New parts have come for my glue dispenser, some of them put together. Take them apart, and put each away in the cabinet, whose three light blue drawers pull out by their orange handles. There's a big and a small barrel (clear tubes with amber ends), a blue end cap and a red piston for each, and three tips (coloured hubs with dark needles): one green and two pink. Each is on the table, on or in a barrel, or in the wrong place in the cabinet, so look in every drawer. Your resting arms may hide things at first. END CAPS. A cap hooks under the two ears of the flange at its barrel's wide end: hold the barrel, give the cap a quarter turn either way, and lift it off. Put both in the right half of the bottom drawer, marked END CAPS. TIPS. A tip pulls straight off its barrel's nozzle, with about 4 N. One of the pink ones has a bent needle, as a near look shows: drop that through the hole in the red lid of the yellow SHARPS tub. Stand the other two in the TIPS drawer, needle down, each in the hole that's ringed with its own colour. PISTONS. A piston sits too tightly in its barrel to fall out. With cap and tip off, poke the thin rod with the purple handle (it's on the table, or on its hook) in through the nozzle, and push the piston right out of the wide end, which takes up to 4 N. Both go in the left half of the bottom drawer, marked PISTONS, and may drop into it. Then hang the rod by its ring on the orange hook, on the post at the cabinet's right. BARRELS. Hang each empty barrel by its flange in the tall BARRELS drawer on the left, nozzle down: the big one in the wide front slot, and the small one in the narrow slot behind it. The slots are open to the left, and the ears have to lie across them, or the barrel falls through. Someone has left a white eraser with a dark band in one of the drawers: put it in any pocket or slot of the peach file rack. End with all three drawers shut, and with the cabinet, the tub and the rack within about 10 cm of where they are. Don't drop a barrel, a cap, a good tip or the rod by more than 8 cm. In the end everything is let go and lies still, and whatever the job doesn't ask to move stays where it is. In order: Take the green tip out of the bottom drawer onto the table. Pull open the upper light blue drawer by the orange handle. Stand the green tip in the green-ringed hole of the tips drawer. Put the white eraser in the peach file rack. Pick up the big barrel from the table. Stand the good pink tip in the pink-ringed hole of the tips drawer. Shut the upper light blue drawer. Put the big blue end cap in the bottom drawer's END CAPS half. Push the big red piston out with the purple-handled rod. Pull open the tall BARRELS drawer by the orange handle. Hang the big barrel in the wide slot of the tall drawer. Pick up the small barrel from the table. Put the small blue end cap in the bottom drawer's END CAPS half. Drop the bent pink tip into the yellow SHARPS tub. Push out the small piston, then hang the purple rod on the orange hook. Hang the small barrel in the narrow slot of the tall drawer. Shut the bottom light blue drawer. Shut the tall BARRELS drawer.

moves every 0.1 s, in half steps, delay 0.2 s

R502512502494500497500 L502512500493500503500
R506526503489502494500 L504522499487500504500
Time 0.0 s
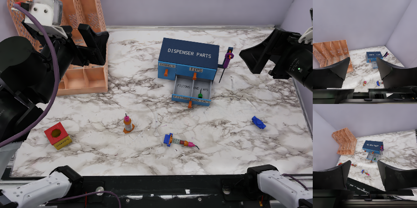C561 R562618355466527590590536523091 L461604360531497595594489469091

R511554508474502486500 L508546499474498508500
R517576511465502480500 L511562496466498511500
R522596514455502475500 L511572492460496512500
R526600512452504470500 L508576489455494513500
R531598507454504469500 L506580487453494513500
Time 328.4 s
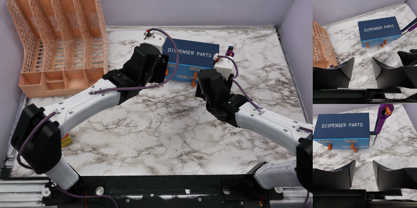C561 R551694382515547587598500483060 L500679390529549582594501466059

L502496500
L502496500
hold
hold
hold
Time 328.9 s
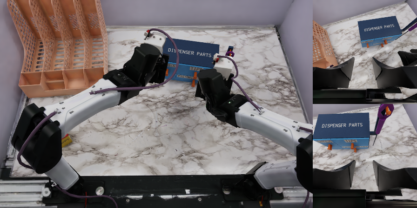C561 R551694382515547587598500483060 L500679390529549582594501466059

hold
hold
hold
hold
hold
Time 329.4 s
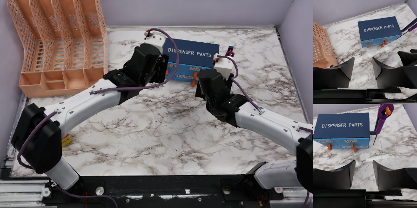C561 R551694382515547587598500483060 L500679390530549582594501466059

hold
hold
hold
hold
hold
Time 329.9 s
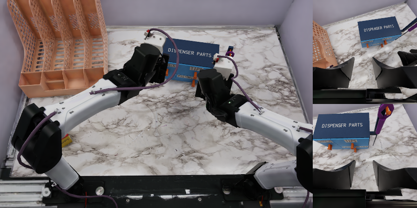C561 R551694382515547587598500483060 L500679390530549582594501466059

done
